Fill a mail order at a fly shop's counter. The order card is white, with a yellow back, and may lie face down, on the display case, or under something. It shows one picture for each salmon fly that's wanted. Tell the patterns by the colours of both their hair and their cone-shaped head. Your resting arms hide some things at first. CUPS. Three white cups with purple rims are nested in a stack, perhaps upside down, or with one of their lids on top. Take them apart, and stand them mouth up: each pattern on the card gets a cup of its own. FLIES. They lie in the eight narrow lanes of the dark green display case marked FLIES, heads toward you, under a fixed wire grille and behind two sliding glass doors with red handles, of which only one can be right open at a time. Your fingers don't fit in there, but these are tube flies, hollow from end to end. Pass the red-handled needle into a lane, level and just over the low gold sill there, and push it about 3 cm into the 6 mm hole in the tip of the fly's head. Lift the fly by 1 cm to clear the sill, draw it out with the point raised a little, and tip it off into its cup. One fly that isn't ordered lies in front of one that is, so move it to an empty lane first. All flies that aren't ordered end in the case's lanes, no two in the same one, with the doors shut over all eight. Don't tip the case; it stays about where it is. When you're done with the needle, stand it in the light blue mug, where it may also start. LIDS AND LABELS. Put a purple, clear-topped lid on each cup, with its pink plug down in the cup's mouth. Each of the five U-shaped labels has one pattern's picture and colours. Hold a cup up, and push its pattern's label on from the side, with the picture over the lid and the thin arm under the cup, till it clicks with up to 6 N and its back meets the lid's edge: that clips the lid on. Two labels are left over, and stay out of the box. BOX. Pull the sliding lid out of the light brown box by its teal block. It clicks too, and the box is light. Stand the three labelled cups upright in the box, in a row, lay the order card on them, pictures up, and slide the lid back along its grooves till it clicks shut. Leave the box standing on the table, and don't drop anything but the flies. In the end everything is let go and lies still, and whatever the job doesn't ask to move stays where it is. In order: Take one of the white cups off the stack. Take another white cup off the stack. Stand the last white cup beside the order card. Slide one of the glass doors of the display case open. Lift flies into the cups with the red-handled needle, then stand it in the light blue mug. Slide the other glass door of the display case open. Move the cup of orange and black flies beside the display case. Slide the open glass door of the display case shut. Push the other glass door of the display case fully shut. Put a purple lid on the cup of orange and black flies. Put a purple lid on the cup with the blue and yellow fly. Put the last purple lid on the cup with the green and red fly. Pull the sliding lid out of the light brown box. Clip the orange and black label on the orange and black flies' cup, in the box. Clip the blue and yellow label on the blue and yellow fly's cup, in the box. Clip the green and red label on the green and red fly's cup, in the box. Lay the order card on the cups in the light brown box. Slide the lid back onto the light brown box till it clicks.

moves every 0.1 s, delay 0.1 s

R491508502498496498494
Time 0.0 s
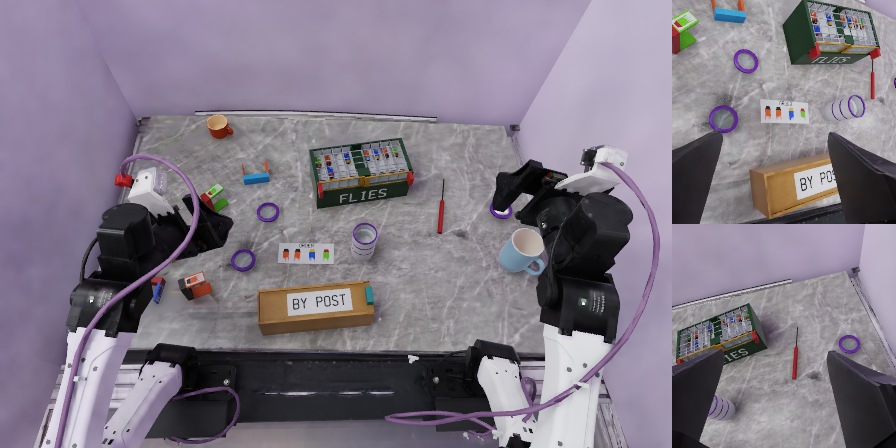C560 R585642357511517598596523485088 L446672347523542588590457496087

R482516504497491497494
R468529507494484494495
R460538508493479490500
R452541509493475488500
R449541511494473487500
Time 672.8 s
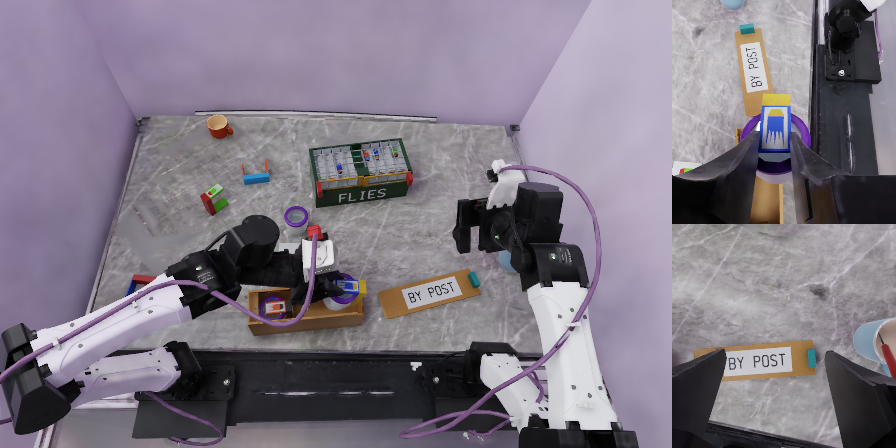C560 R574683357489565575599499515084 L507680322594532510509504401026

L501494501
L500497500
hold
hold
L499502500
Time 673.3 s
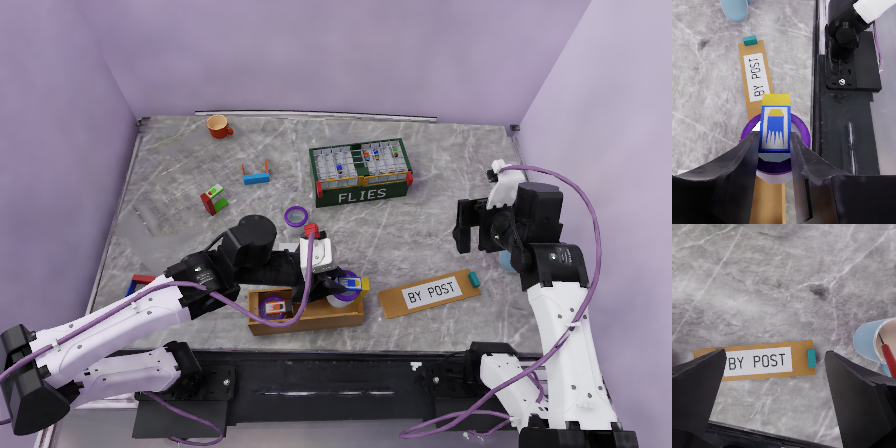C560 R574683357489565575599499515084 L508678322595529510509505401025

L499502500
L499502500
L499502500
L499502500
L499502500
L499502500
L499502500
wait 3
L502494514504500494490
L505488527507500486490
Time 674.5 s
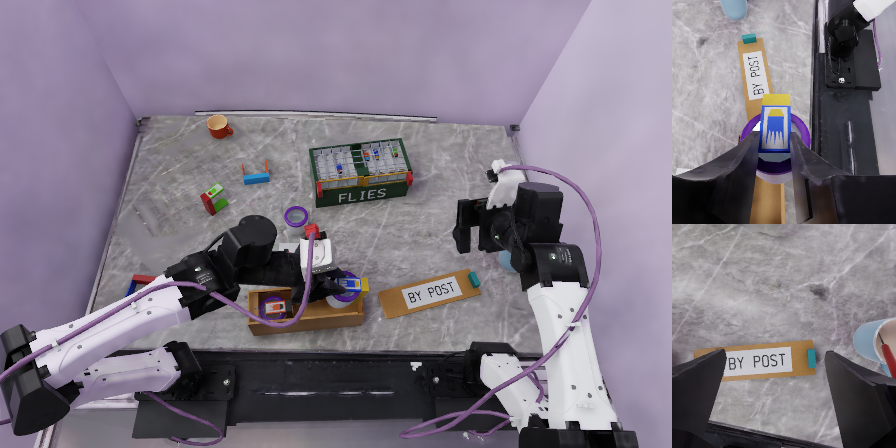C560 R574683357489565575599499515084 L507678322595529510509504401025

L503481538513501480490
L501474545518502475490
L494470540524505475490
L488467534529507475490
L479470529532506479490
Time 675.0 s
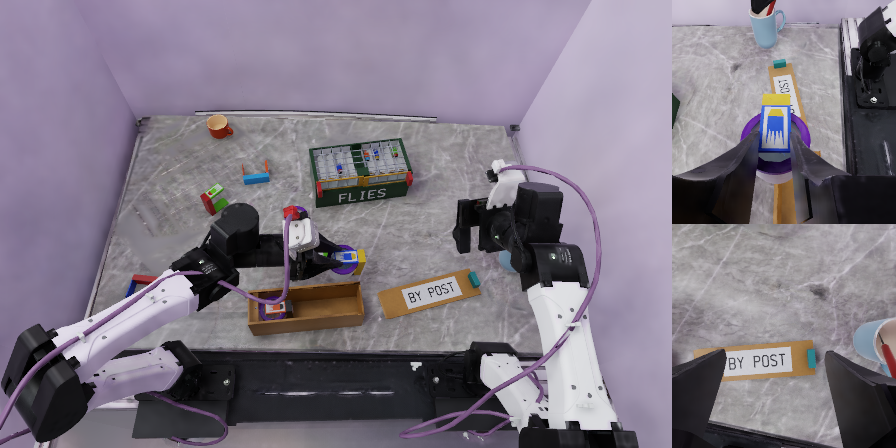C560 R574683357489565575599499515084 L504677338599507516514514402025

L474474526533506482490
L470483525531504486490
L468490524529502490490
L469498523523500494490
L469503523518498496490
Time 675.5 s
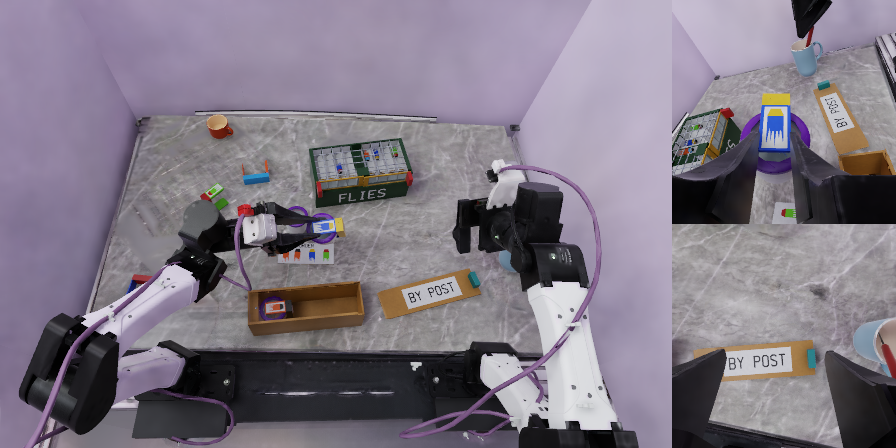C560 R574683357489565575599499515084 L492675350598488514518539410025

L472508524512496498490
L473515527505494500490
L474519527499492501490
L474522529495490501490
L472526529491489501490
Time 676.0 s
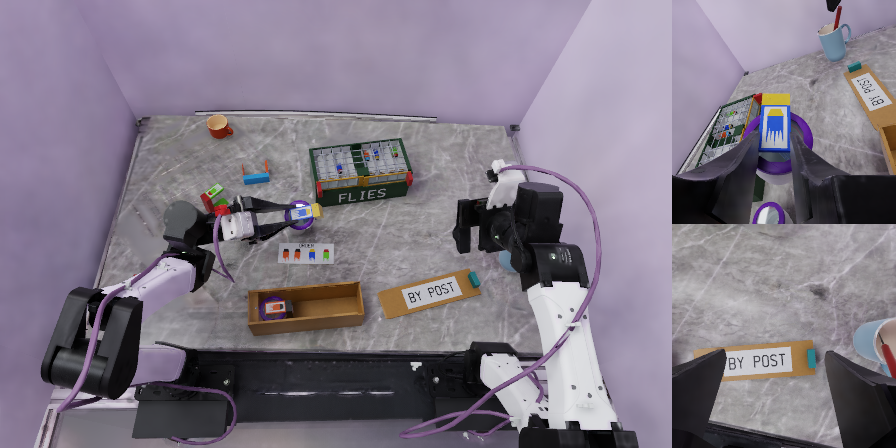C560 R574683357489565575599499515084 L481680360597487521525545414025

L471529529489489501490
L469531528488488500490
L468531527488488500490
L468532524487488499490
L467531523487488499490
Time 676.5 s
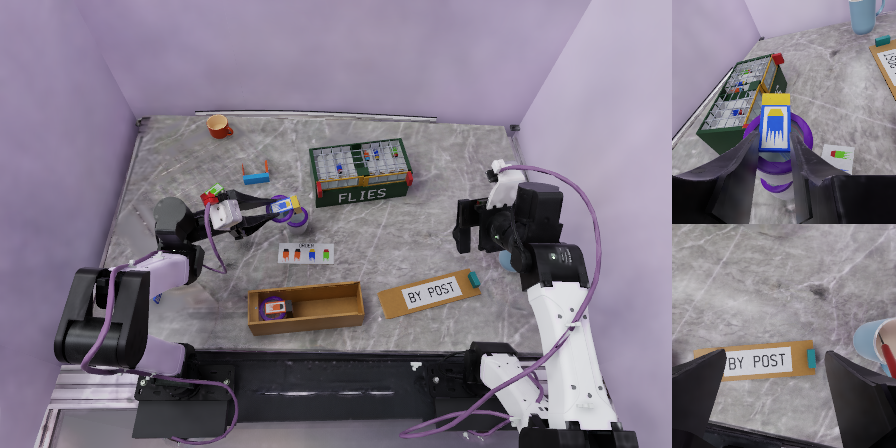C560 R574683357489565575599499515084 L470691370593492537537535414025

L466531521487488499490
L464531519487488498490
L463532517487488498490
L463534515487488497490
L463534512487488497490
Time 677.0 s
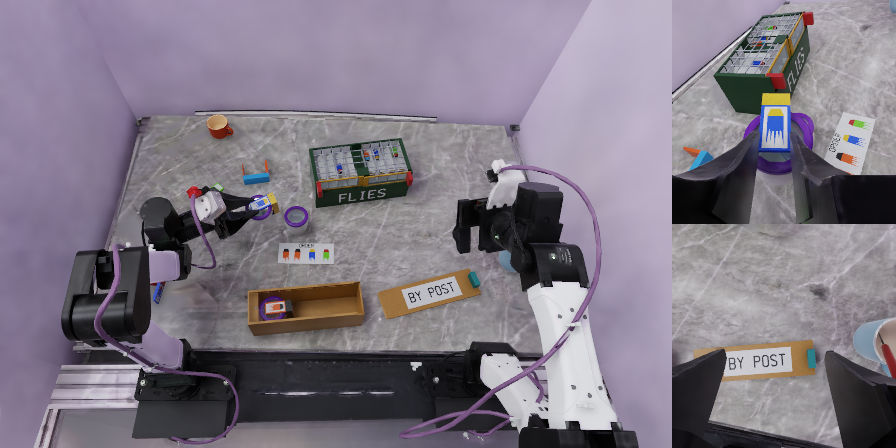C560 R574683357489565575599499515084 L456702377585497552551522417025

L463533510487489496490
L462531507488489496490
L462531505488489496490
L468527503489490496490
L473524501490492496490
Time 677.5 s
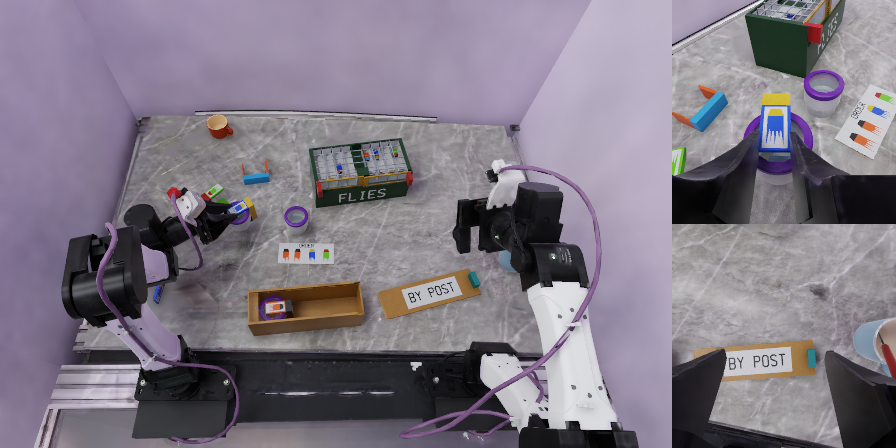C560 R574683357489565575599499515084 L442713380576502565564509424025

L484517499493495497490
L492512498495498497490
L498507498496499498490
L499505498497500498490
L499505499497500498490
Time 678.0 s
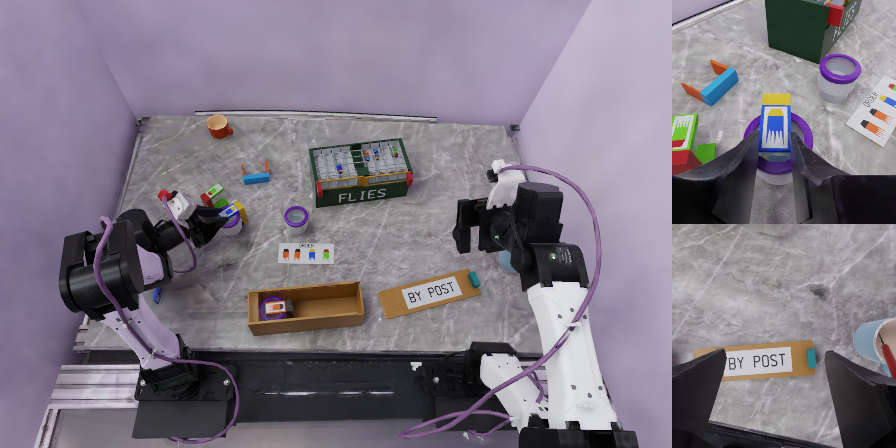C560 R574683357489565575599499515084 L438716380574504568568505426025

L499505499497500498490
L499505499
L499503499
hold
hold
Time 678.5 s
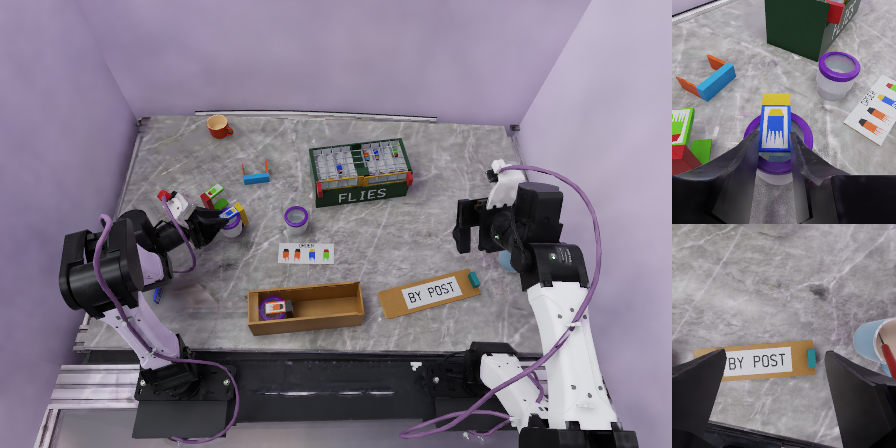C560 R574683357489565575599499515084 L438717380573505568568502426025

hold
hold
L500503500
L500506500
L500508500
L500509500
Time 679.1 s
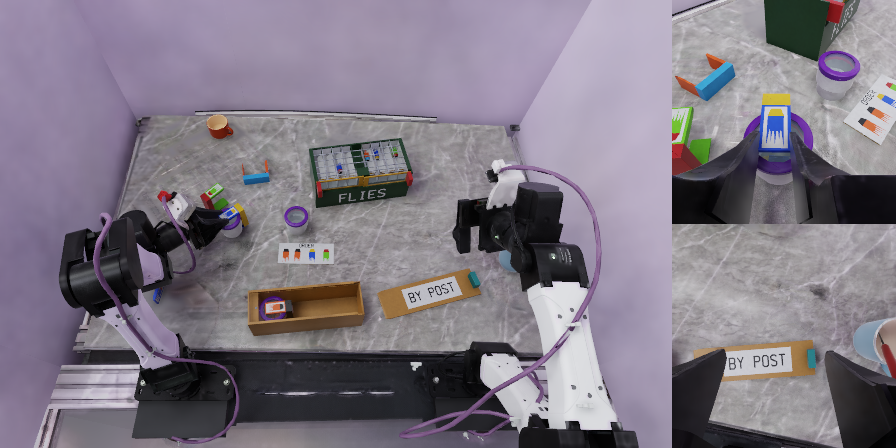C560 R574683357489565575599499515084 L438718379574505567568501426025

L499508500
L499506500
L499506500
L500505501
L500505501
